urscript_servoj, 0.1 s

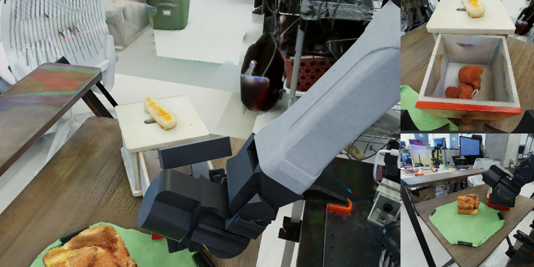R joints 20 118 65 -10 54 58, 426 29 40, 52 -67 -52, -79 -61 0, 48. Camera 266 450 531, 27 -78 -57, -95 -33 0
servoj([0.3441, 2.0644, 1.1367, -0.1771, 0.9468, 1.0116])
rq_move(91)

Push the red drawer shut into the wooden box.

servoj([0.3457, 2.0623, 1.1385, -0.1754, 0.9487, 1.0123])
